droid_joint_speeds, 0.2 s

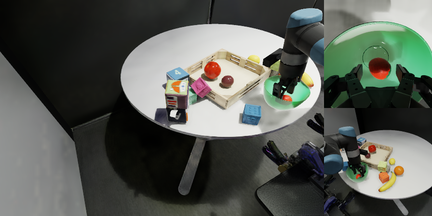R joints -203 -69 133 -150 -99 -30, 414 -74 49, -12 -12 -99, 13 -99 10, 62. Camera 134 537 561, 65 -24 -72, -43 -90 -10

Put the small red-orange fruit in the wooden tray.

[-0.01, 0.09, 0.01, -0.10, 0.00, -0.01, 0.27]
